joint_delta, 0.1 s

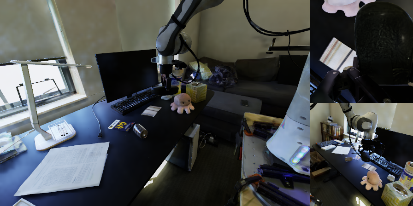R joints -7 19 -6 -121 6 141 -58, 569 -125 171, 3 2 -100, -68 74 0, 70. Camera 217 527 453, 50 -75 -43, -84 -53 -5

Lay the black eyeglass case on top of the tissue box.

R452441467473477454432460
